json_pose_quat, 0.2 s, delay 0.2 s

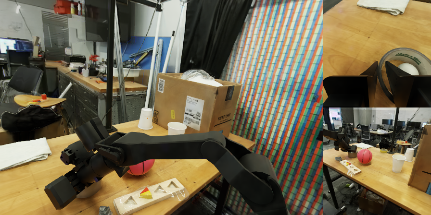R 551 251 40, 66 30 -69, 41 -91 0, 11. Camera 109 368 412, 68 -67 -29, -67 -73 11
{"arm": {"position": [0.551, 0.251, 0.040], "rotation": [0.083, -0.899, -0.194, -0.383], "gripper": 0.011}}

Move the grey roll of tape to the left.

{"arm": {"position": [0.551, 0.250, 0.054], "gripper": 0.005}}
